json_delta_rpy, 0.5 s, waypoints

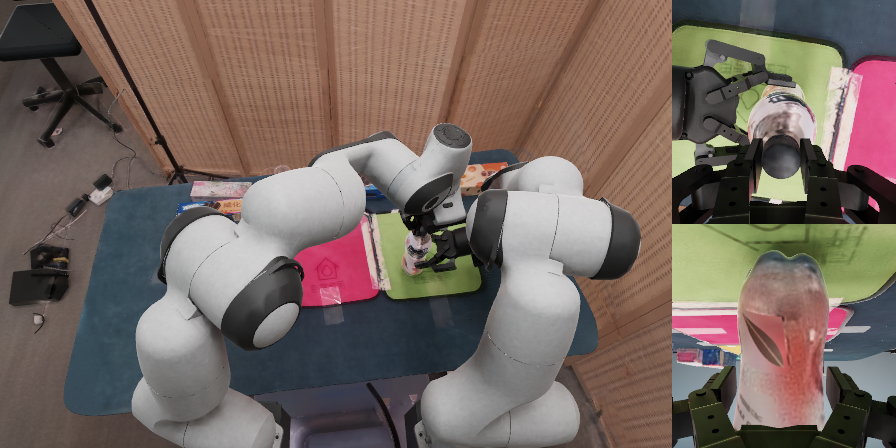R 427 -201 92, -3 91 -42, -100 -3 0, 62. L 428 -194 222, 0 0 -100, -22 97 0, 26. Camera -92 11 1101, 52 1 -85, -1 -100 -2

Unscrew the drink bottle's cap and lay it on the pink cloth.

{"right": {"position": {"x": 0.1, "y": 0.8, "z": 1.4}, "rotation": {"roll": 0.3, "pitch": -0.2, "yaw": 0.2}, "grip": 0.26}, "left": {"position": {"x": 0.5, "y": -0.2, "z": 1.8}, "rotation": {"roll": -0.1, "pitch": 0.1, "yaw": 52.2}, "grip": 0.00}}
